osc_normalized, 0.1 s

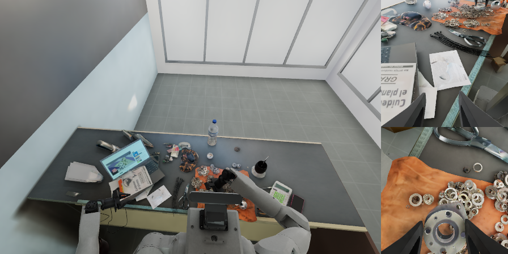R 393 -34 91, -22 49 -84, 92 40 -1, 46. L 310 488 144, 44 -81 -38, -88 -48 1, 38. Camera -67 67 1247, 67 4 -74, 5 -100 -1

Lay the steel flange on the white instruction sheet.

[-0.002, 0.059, -0.004, -0.002, 0.001, -0.008, 0.97, 0.000, -0.009, -0.001, 0.000, 0.001, -0.006, 0.13]
